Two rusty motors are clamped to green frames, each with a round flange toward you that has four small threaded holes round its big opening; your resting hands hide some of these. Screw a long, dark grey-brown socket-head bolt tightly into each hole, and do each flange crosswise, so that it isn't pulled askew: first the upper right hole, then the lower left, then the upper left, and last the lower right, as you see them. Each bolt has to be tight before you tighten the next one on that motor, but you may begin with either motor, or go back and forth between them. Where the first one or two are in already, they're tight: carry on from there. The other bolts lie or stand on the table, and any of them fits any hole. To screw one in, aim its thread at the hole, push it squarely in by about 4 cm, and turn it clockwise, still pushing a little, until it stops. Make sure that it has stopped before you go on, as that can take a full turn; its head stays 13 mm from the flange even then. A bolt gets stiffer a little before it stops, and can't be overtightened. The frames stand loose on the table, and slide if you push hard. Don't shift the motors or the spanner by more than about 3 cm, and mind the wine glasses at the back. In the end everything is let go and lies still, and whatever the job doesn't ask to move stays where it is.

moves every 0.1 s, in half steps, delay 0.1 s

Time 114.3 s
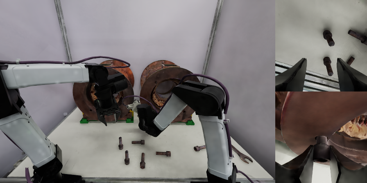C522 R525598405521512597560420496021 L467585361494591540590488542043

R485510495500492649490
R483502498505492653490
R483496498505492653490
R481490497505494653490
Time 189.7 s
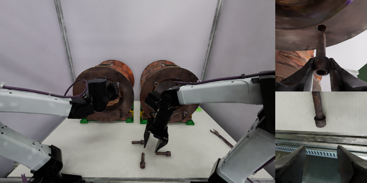C522 R512603340474596509593527477045 L469549394499501600469405500022

L500498516
L504496511
L510494506501506498490
L510492504503508497490
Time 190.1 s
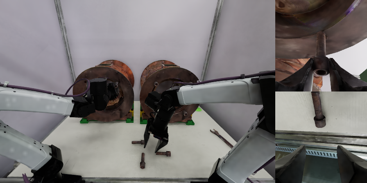C522 R512603340474596509593527476045 L468550397496501600470404500022

L511492502503508497490
L510494501503508497490
L508494499503506497490
L510494498503506497490
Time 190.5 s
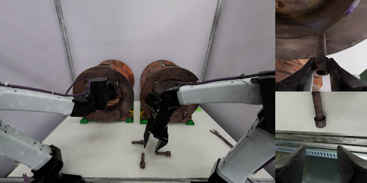C522 R512603340474596510593527476045 L468550398496501600470405500022

L510494498503506497490
L508494499503506497490
L508494499503506497490
L506496500
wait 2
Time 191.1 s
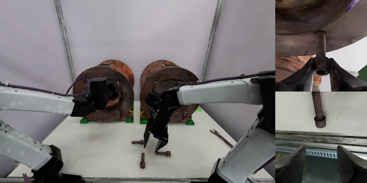C522 R512603340474596510593527476045 L469549398499500600469405500022

hold
L497504500
L497504500
L497504500
L497504500
L497504500
L497504500
L498504499
L498504499
L498504499
L498504499
L498504499
L498504499
hold
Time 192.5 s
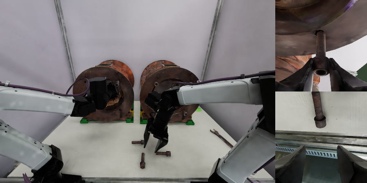C522 R512603340474596510593527476045 L469548398499500600468405500022

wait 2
L502504501497500503490
L500504503498500506490
L503504503498500506490
L503502503
L503500503
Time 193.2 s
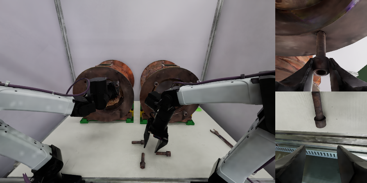C522 R512603340474596510593527476045 L469549398499500600469405500022

L503500503
L503500505
L503500505
L503498508
L502496513
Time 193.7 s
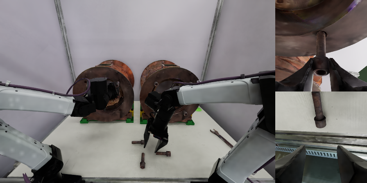C522 R512603340474596510593527476045 L469549398499501600469405500022

L501496517
L500496521
L500498524500500500490
L500500524
L502500523
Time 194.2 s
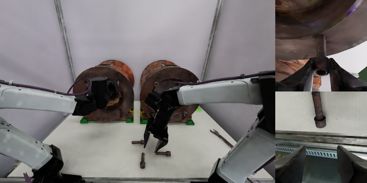C522 R512603340474596510593527476045 L469549400498501600469405500022

L503500524
L502500523
L503500524
L502500523
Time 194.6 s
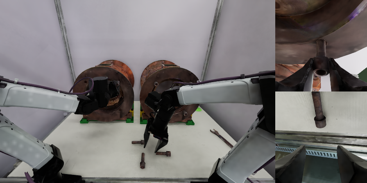C522 R512603340474596510593527476045 L469549403498500600469405500022

L503498521
L503500521
L502500523
L501500520
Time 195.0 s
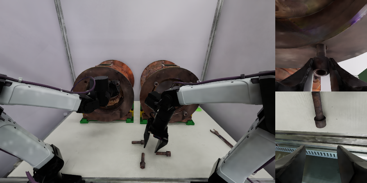C522 R512603340474596510593527476045 L469549405498500600468405500022

L503500521
L502502523
L501502520
L503502518
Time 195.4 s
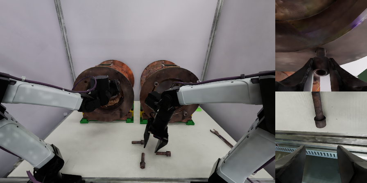C522 R512603340474596510593527476045 L469549407498500600468405500022

L500500500500500500490
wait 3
L505504504498504533490
L508506507495506564490
L505506507493504608490
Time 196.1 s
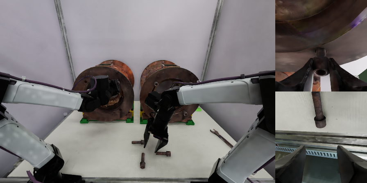C522 R512603340474596510593527476045 L469549407498500600472404499022

L499504507493500642490
L498502506493500661490
L499500504492500668490
L499500502492500671490
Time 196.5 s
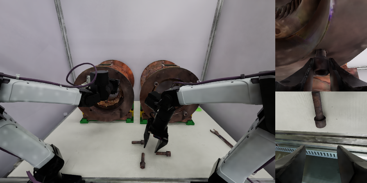C522 R512603340474596510593527476045 L470548408498501600529404501022

L499498502494500672490
L499492502496498669490
L500488503498498667490
L500488503499498666490
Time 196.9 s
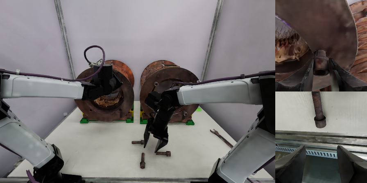C522 R512603340474596510593527476045 L471548408498501600588452502022

L500488503499498666490
L499496502496498669490
L500500500500500500490
L500500500500500500490
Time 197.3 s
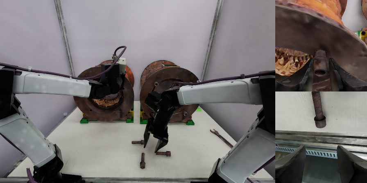C522 R512603340474596510593527476045 L471548408497500600598519503022

L501500498500502482490
hold
hold
L503496500499504528490
L503490500500504555490
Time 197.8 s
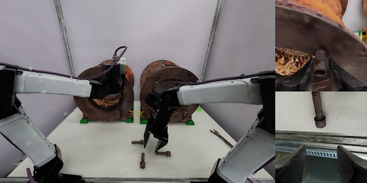C522 R512603340474596510593527476045 L472548408497501600599516503021

L503498500497504601490
L502506501497500635490
L500500500500500500490
L500500500500500500490
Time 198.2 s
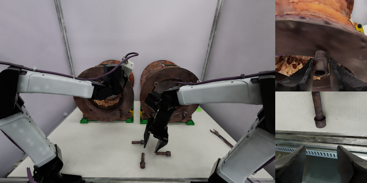C522 R512603340474596510593527476045 L472549408499500600588548501022

L498500499499502483490
hold
hold
L503500500500502521490
L503502500499502544490
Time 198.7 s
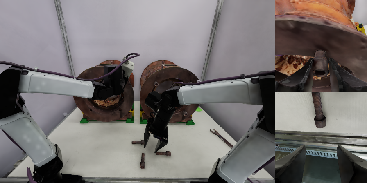C522 R512603340474596510593527476045 L472549408498500600589545502022

L503502500499502541490
L500500500499500531490
L500502503500500521540
L500502503500500516540
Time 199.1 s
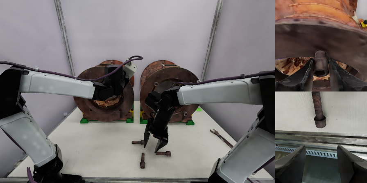C522 R512603340474596510593527476045 L472549408499500600583556501023

L502502501499500513540
L502504501499500507515
L502504501499498504512
L502504501500500500507
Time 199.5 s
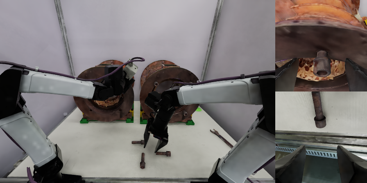C522 R512603340474596510593527476045 L471549408499500600579561501070

L503504503
hold
hold
L500500484
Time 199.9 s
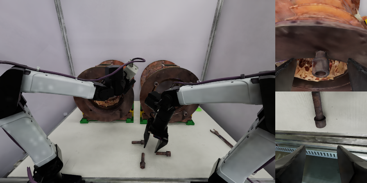C522 R512603340474596510593527476045 L472549408499500600579561501073

L501502469
R492514506494494492500 L503508442495512490500
R485528514489490485500 L503514418493524481500
R471554528475480471500 L500524405482544460500
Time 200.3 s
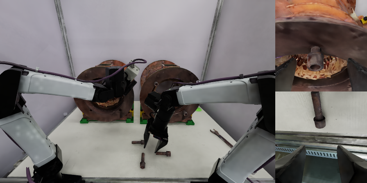C522 R512605340476597508594525476045 L473550404502501600580561498073

R459564538470470461500 L506536407472562444500
R460554537472470465500 L519556411453576432500
R473542522477470469500 L535578411437586429500
R496512499486478480500 L544598406419586432500
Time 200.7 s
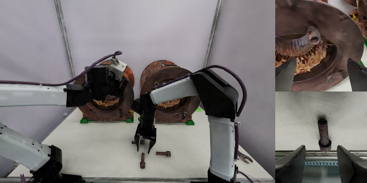C522 R505617348493599491598505482045 L472549390529503596589535472073

R504492490492484488500 L554612396405588436500
R508484488497488495500 L561618378394586439500
R506486490498492496500 L560616364385584440500
R502486494500492497500 L558610351383578443500
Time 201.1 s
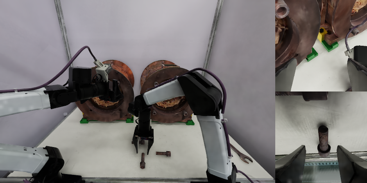C522 R504619348499599486599499487045 L475559381563519576578491438073

R501486496500492497500 L551600343380572446500
R500488497501494498500 L544576358399558457500
R498492499 L533552377418546466500
L521524415446532477500
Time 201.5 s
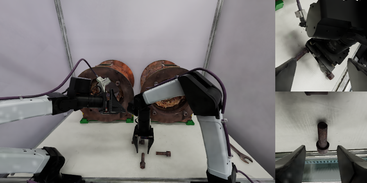C522 R504618347500599486599498490045 L480573364585531542552443436073

L510508445466520484500
L503496469482512490500
L501498480490508494500
L500500484494506495500
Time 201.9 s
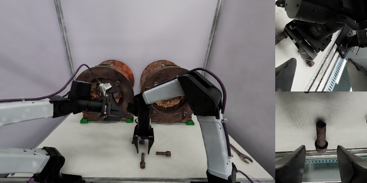C522 R505618347501599486600497491045 L482575357591531529542430442073

L499500486495504496500
L498500490495504496500
L498500493
hold
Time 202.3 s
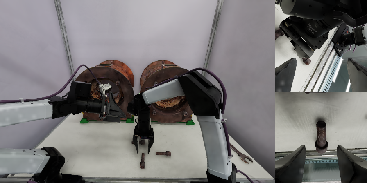C522 R505617347501599486600497491045 L482574355592530527540428443073

hold
hold
hold
hold
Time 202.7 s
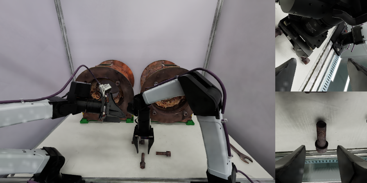C522 R505617347501599486600497491045 L482574355592529526539427444073

R499512502
R500524503500498503500
R500538503
R504550501
R510558495
R511562494
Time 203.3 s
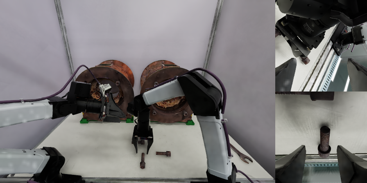C522 R504620348499599488600500491045 L482574355592529526539427444073

R511556494495500496500
R511548491495502496500
R508530494495502496500
R507520495495502496500
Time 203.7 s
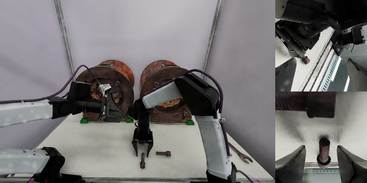C522 R504624348499599488600500491045 L482574355592529526539427444073

R507516495495502496500
R507516495495500496500
R508516494495502496500
R507516495495502496500
R508516494495502496500
R507516495495502496500
R507516495495500496460
R507514495495500496460
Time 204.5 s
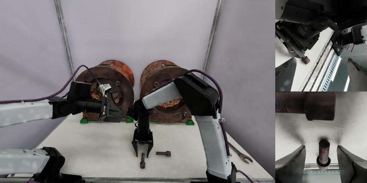C522 R504625348499599488600499491038 L482574355592529526539427444073

R505508497497500497469
R504506498498502499488
R503506497498502499488
R503506497498500499488
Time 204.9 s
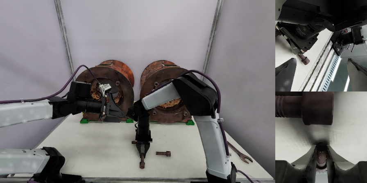C522 R504626348500599487600498492013 L482574355592529526539427444073

R503506497
R503504497
R504506498
R503506497
R503506497
R503506497
R503506497
R503506497
R503492497
R503478497
R500444506502510501490
R498408514502520504490
R487366536509546511490
R480334554517568517490
R476314567521588521490
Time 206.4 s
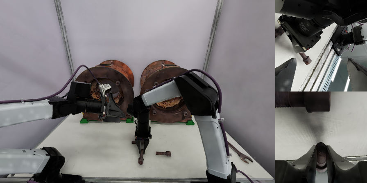C522 R503619351500599489598498482013 L482574355592529526539427444073

R479310569522598524490
R479322567520600523490
R483334562517600523490
R489364549514584517490
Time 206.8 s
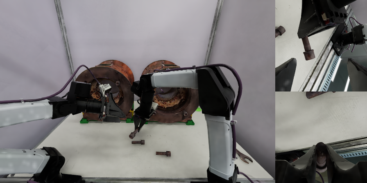C522 R499595363487599504582513444013 L482574355592529526539427444073

R493386539512570516490
R503418521508546512490
R508440509508530509490
R507452504508516509490
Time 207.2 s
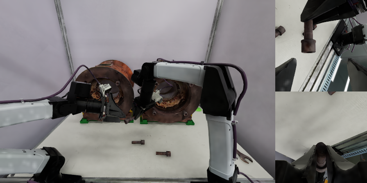C522 R497584368485598512561518423013 L482574355592529526539427444073

R505454504508510509490
R503454503509506511490
R502454504509506511490
R502456504509504511490
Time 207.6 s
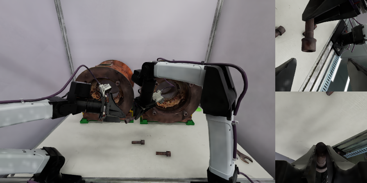C522 R498583368486598511558517420013 L482574355592529526539427444073

R500464506508504509490
R499480504505502504490
hold
R497510500
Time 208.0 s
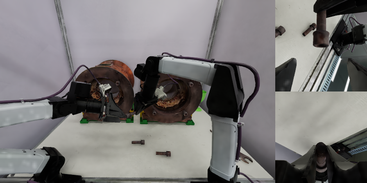C522 R498576369482597516555524420013 L482574355592529526539427444073

R497512500
R497512500
R497512500
R499512502
R499512502
R499512502
R499510502
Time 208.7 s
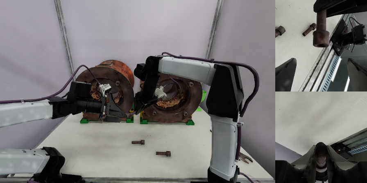C522 R498577369482597516555523420013 L482574355592529526539427444073

R502506501
R502502501
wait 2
L508486509505498497500
L516472522508496494500
L526472528509496492500
